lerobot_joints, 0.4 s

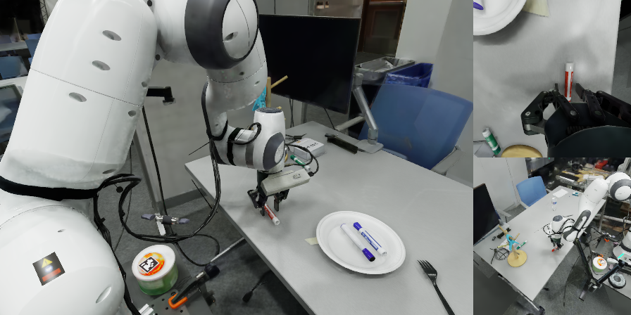R joints 13 34 10 -123 -13 156 -45, 510 226 14, -1 0 -100, -98 19 0, 48. Camera 82 -313 622, 44 74 -51, 84 -54 -6
{"j1.pos": 12.7, "j2.pos": 33.7, "j3.pos": 10.1, "j4.pos": -123.1, "j5.pos": -13.4, "j6.pos": 156.0, "j7.pos": -45.4, "grip.pos": 54}

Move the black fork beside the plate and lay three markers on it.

{"j1.pos": 12.5, "j2.pos": 33.6, "j3.pos": 10.1, "j4.pos": -123.6, "j5.pos": -13.6, "j6.pos": 156.8, "j7.pos": -45.7, "grip.pos": 9}
